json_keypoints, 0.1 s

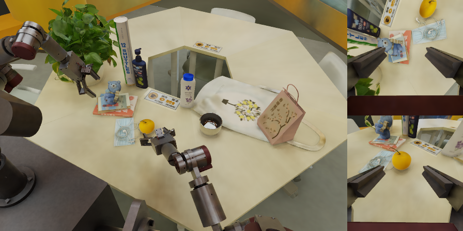R 463 68 77, 57 64 -52, 75 -66 0, 81. L 471 363 216, 37 -16 -91, -87 -41 -28, 82. Camera -93 -320 897, 61 32 -73, 46 -89 0
{"right": {"points": [394.6, -8.4, 138.9, 425.2, 101.8, 76.9, 500.5, 35.2, 77.1]}, "left": {"points": [426.4, 382.2, 325.5, 427.1, 341.4, 201.6, 515.6, 383.7, 230.3]}}

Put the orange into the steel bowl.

{"right": {"points": [390.8, 0.4, 135.1, 420.4, 112.7, 75.6, 497.8, 45.4, 75.5]}, "left": {"points": [426.7, 382.0, 325.3, 427.3, 341.1, 201.3, 515.9, 383.7, 230.1]}}
